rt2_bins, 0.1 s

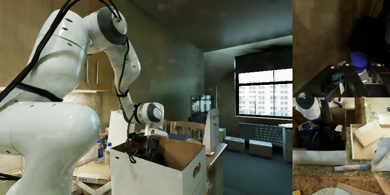R 403 20 159, -43 -11 -89, 86 25 -45, 28. Camera -106 -354 514, 80 59 0, 59 -80 -1

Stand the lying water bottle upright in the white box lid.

0 131 136 144 129 127 129 255
